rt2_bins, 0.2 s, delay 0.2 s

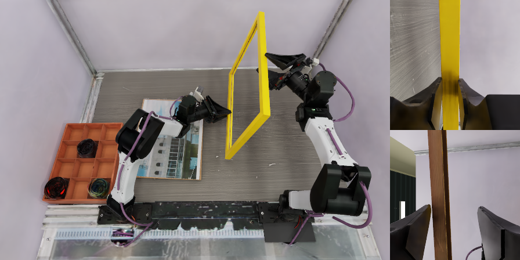R 390 -200 395, 78 61 14, 0 22 -97, 57. L 395 -103 109, 43 -88 -18, -4 -22 98, 20. Camera -172 15 954, 50 2 -87, -1 -100 -2

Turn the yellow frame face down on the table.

0 128 128 130 128 127 128 210 128 128 127 128 128 128 255
